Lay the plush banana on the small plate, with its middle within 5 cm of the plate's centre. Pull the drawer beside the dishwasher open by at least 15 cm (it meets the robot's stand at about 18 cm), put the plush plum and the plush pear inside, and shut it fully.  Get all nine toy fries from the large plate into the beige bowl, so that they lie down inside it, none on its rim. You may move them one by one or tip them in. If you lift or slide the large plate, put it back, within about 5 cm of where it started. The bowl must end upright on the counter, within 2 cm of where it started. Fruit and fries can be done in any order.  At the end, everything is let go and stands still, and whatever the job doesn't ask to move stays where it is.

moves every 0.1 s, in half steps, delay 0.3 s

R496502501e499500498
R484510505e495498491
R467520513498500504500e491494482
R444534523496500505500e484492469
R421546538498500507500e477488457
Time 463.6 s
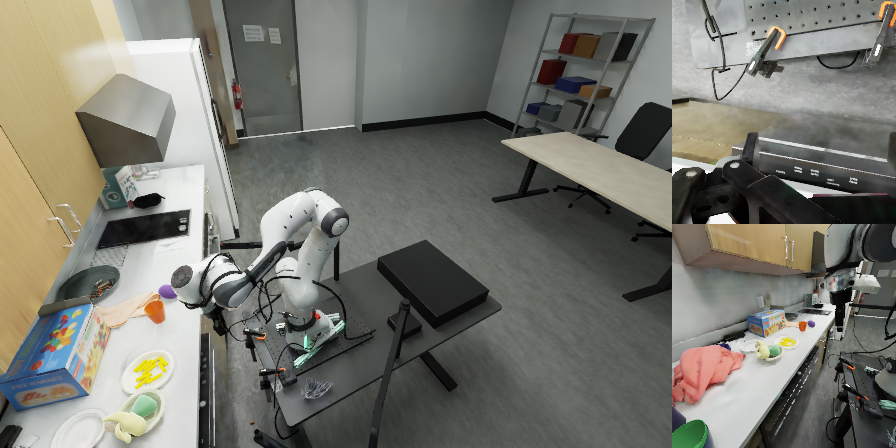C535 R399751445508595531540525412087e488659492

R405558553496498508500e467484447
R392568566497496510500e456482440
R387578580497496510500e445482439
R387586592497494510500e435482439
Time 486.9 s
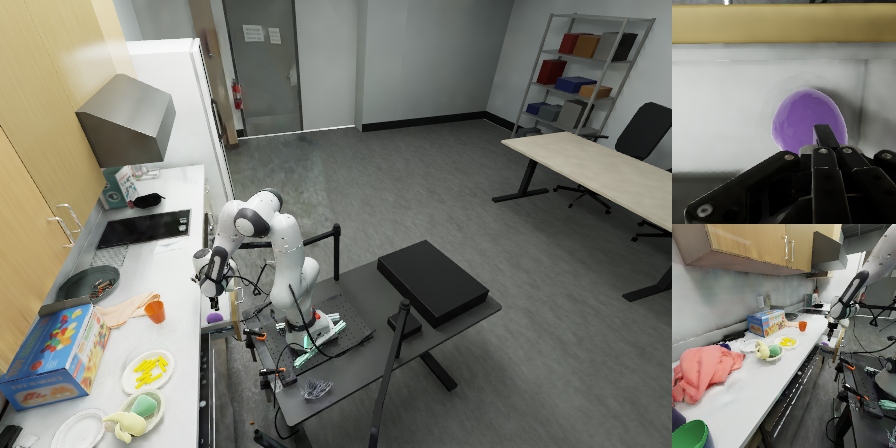C535 R358813512498600502530502405000e432660492

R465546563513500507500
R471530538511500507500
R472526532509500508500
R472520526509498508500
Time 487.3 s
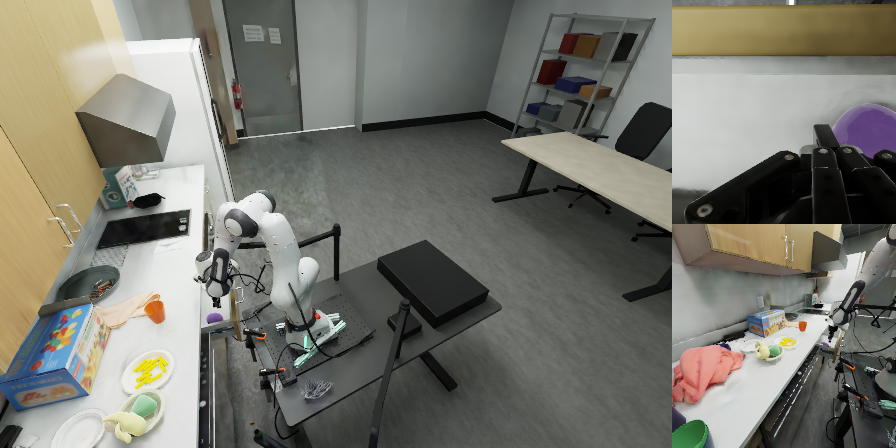C535 R355821524496600508530508405000e423666498

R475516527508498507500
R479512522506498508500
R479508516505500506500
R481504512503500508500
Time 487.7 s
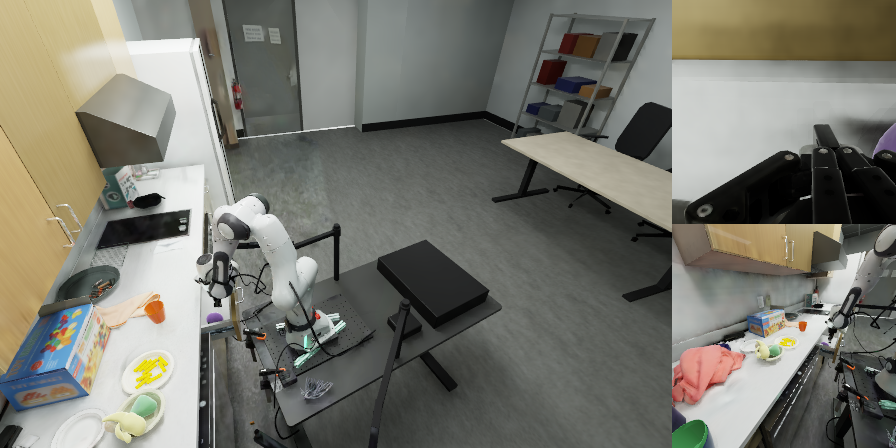C535 R353827530496599512530513405000e416670500

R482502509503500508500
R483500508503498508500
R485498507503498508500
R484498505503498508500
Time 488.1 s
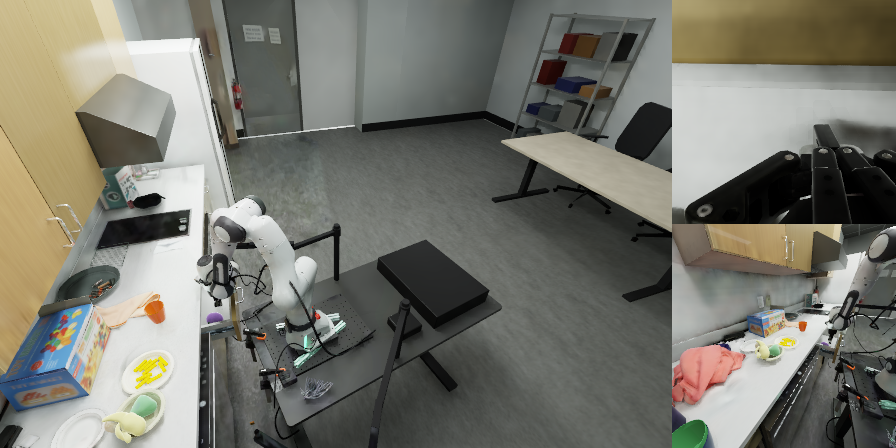C535 R351831534495599515529515406000e412674501

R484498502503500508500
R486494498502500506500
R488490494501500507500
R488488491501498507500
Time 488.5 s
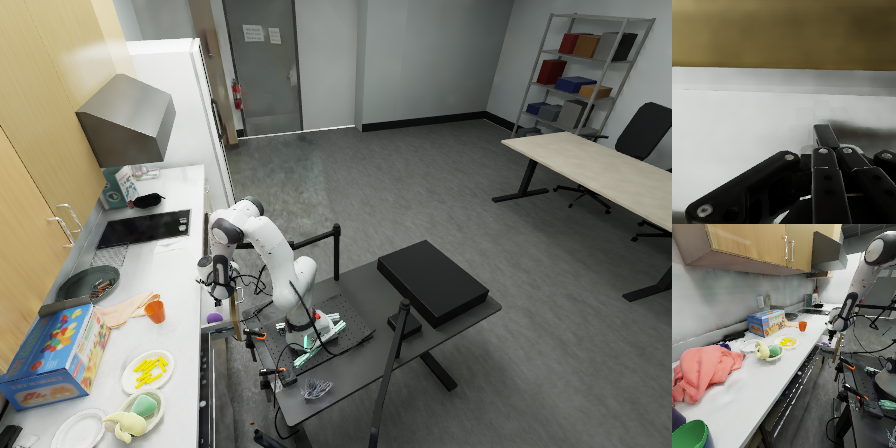C535 R351833537495599516530517406000e410675501

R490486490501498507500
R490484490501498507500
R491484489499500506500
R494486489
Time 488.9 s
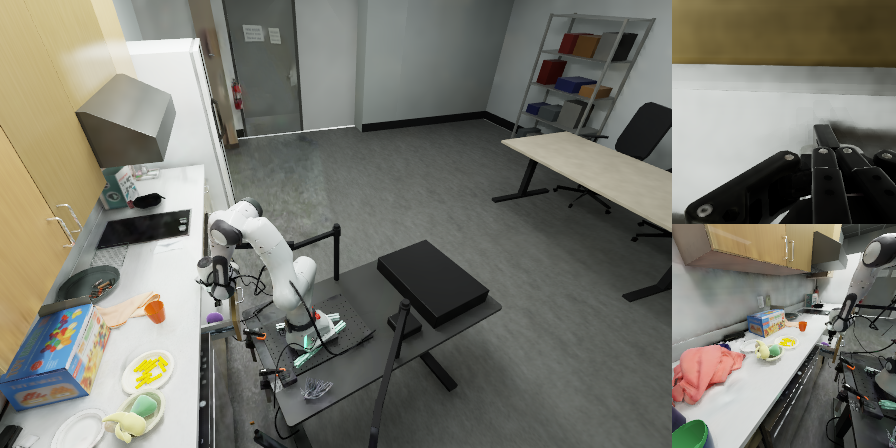C535 R350833538494598517530518406000e408676501

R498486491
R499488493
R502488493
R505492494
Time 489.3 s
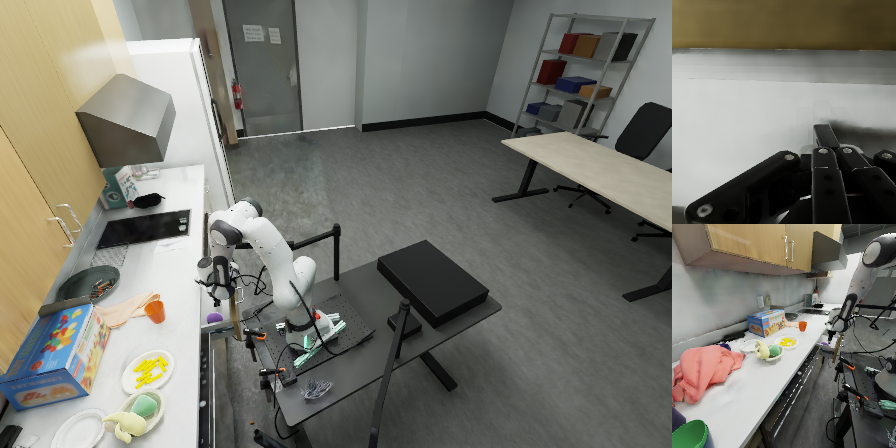C535 R349833537493598517529519406000e408676501

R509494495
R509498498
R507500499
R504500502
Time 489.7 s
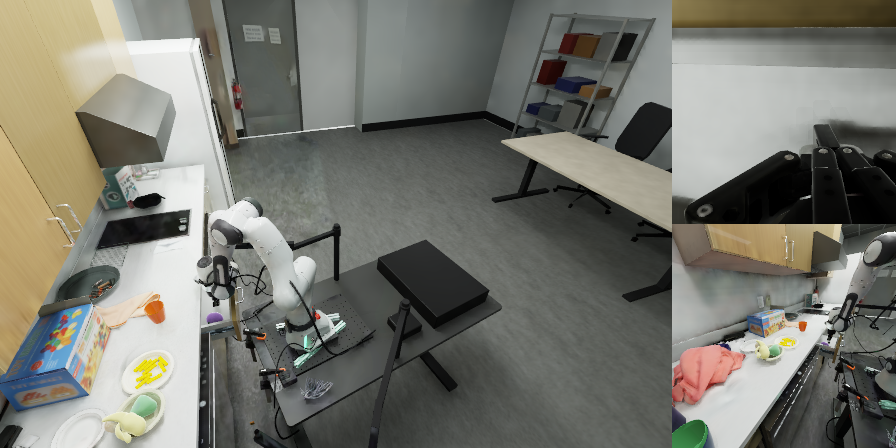C535 R348832537492598517529519406000e409676501

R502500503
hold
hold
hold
